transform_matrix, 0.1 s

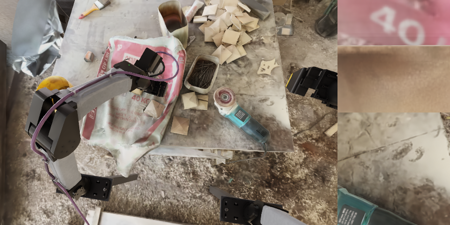R 348 -361 296, 51 -3 -86, -21 -97 -10, 92. L 431 105 43, 33 -8 -94, -22 -98 1, 75. Camera 110 -46 716, 30 10 -95, 14 -99 -6
right matrix: 0.836 -0.211 0.507 0.348 -0.231 -0.973 -0.025 -0.361 0.498 -0.096 -0.862 0.296; gripper: 0.092
left matrix: 0.919 -0.221 0.325 0.431 -0.206 -0.975 -0.080 0.105 0.335 0.007 -0.942 0.043; gripper: 0.075

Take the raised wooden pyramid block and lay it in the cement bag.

right matrix: 0.852 -0.224 0.473 0.344 -0.205 -0.974 -0.091 -0.375 0.481 -0.019 -0.877 0.291; gripper: 0.093
left matrix: 0.933 -0.227 0.278 0.424 -0.218 -0.974 -0.060 0.104 0.285 -0.004 -0.959 0.029; gripper: 0.034
